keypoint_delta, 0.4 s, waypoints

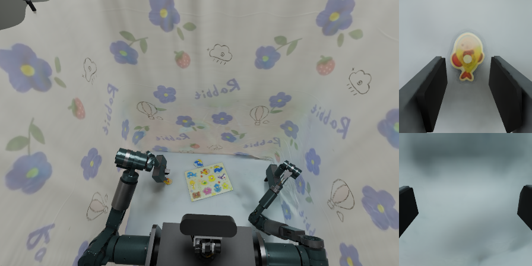R 448 1174 474, -6 100 -4, -4 -4 -100, 80. L -229 1168 542, 18 98 -1, -5 0 -100, 33. Camera 1251, 0 79 62, 100 0 0

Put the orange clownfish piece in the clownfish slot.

R499498501500500495500501504 L499561498501501495502501504
